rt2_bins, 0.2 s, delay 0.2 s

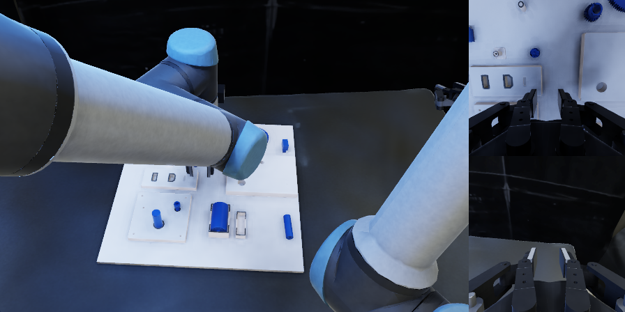R 512 -493 172, 89 -6 -45, -2 -99 10, 30. L 441 34 66, 0 0 -100, -16 -99 0, 28. Camera -101 42 717, 65 -9 -75, -12 -99 2

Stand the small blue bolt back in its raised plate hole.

0 128 128 128 128 128 128 164 122 133 127 128 128 128 170
